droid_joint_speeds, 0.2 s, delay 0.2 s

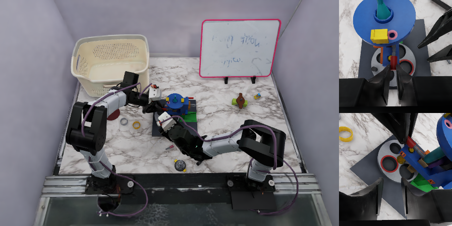R joints 69 100 41 33 35 -7, 251 44 82, 81 45 -37, 58 -74 36, 35. L joints -16 100 62 -21 62 60, 326 81 113, -1 -91 -42, -100 3 -5, 12. Camera -168 55 940, 49 -1 -87, -1 -100 1

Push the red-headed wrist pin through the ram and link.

[0.04, 0.10, 0.02, 0.18, 0.20, 0.04, 0.62, 0.00, -0.01, -0.01, 0.02, -0.02, -0.03, 1.00]
